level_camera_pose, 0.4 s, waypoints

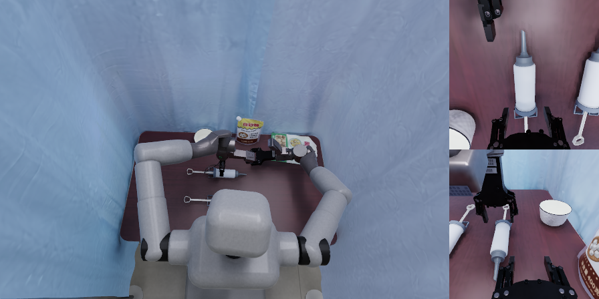R 148 1201 620, -94 32 7, 7 -1 100, 51. L 11 1199 554, -3 100 0, -3 0 -100, 62. Camera 1285, 2 88 48, 100 -2 0
R537800405406532507507499600051 L503800388497600500497500400062

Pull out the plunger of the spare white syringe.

R537800405406532507507499600052 L502795389500600500497500400062
